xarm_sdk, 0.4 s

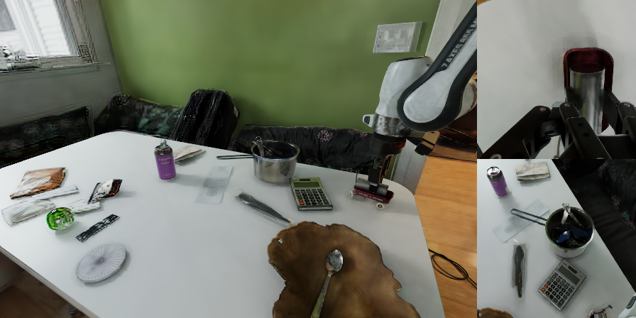R 445 -102 57, 0 0 -100, -13 99 0, 33. Camera 238 568 441, 71 -56 -43, -63 -78 -4
arm.set_servo_cartesian([444.8, -101.8, 57.2, 179.9, 0.0, -172.6])
arm.set_gripper_position(321)

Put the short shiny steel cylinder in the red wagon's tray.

arm.set_servo_cartesian([442.2, -100.7, 58.0, 179.9, -0.2, -172.5])
arm.set_gripper_position(0)
